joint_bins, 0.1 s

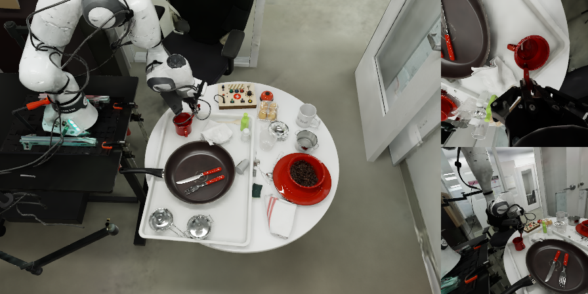R joints 6 37 6 -140 6 186 -27, 470 110 123, 13 8 -99, -54 84 -1, 16. Camera 593 -792 1284, 0 52 -85, 100 0 0

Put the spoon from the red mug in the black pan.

127 121 129 126 128 124 129 1
